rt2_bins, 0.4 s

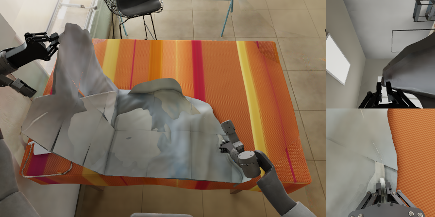R 481 -311 26, 60 9 -80, 36 -92 16, 9. L 592 259 565, 47 -87 13, 5 -12 -99, 9. Camera 130 -58 1013, 47 3 -88, 2 -100 -3

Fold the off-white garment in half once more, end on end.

0 129 145 128 127 128 127 255 128 116 126 140 127 128 255
